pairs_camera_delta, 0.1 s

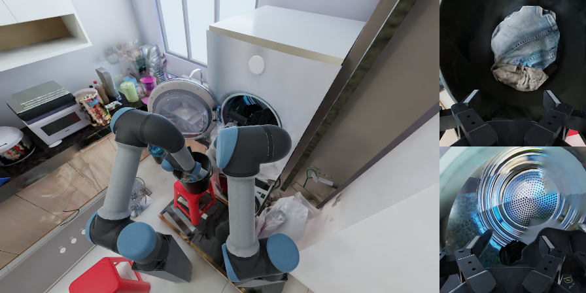R 141 -195 970, 47 -65 60, 86 50 -13, 76. L -264 138 1263, -3 54 84, 35 79 -50, 84. Camera 752, 3 -65 -76

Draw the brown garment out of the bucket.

R: position x=-45 y=+44 z=-45 rotation rx=-4.8 ry=+1.1 rz=-8.5 grip=+1 | L: position x=-1 y=+14 z=+21 rotation rx=-2.7 ry=+0.8 rz=+0.6 grip=-10
